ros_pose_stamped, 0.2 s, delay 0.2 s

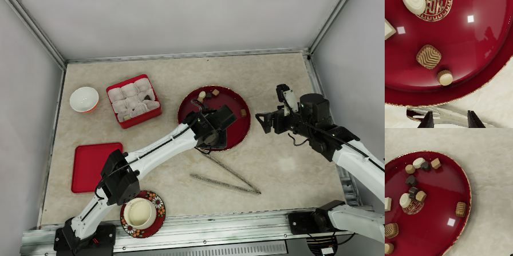R 351 -248 183, 66 40 -63, 36 -91 -20, 90. L 292 -64 87, 16 -27 -95, -12 -96 25, 31. Camera -10 37 927, 40 -2 -92, -6 -100 0
right_pose: {position: {x: 0.3509, y: -0.2482, z: 0.1832}, orientation: {x: -0.895, y: -0.128, z: -0.392, w: 0.170}}
right_gripper: {position: 0.0902}
left_pose: {position: {x: 0.2915, y: -0.0638, z: 0.0872}, orientation: {x: 0.986, y: -0.051, z: 0.087, w: 0.132}}
left_gripper: {position: 0.0308}

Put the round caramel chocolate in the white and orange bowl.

right_pose: {position: {x: 0.3509, y: -0.2482, z: 0.1832}, orientation: {x: -0.895, y: -0.128, z: -0.393, w: 0.170}}
left_pose: {position: {x: 0.2901, y: -0.0613, z: 0.0775}, orientation: {x: 0.988, y: -0.052, z: 0.082, w: 0.123}}
left_gripper: {position: 0.0297}
